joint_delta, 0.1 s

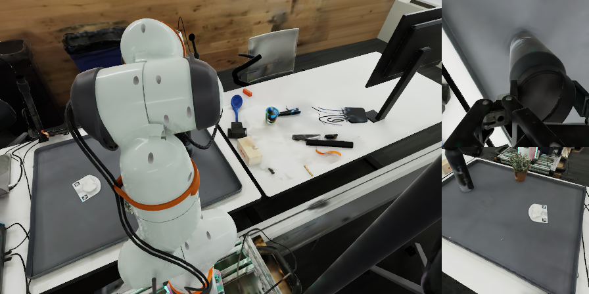R joints -2 4 -15 -120 2 126 4, 540 -164 233, 0 1 -100, 39 92 1, 60. Camera -209 6 879, 61 -29 -74, -42 -91 1

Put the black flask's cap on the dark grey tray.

R488513511488505523206459
